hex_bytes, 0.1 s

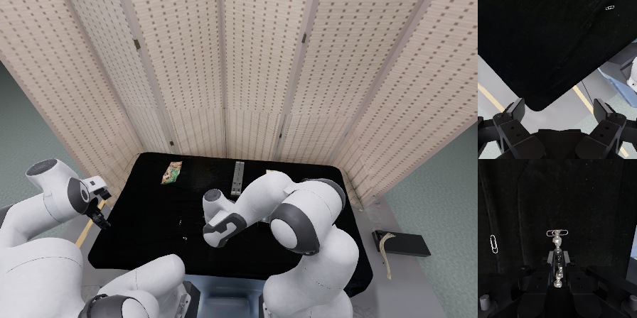R -91 1009 347, 0 99 -14, -1 -14 -99, 10. L -525 752 322, -1 100 -1, 73 0 -68, 85. Camera 1067, 2 76 65, 100 -2 0

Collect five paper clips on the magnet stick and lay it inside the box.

6F58137FB8108346A7FF5800800800800800800002
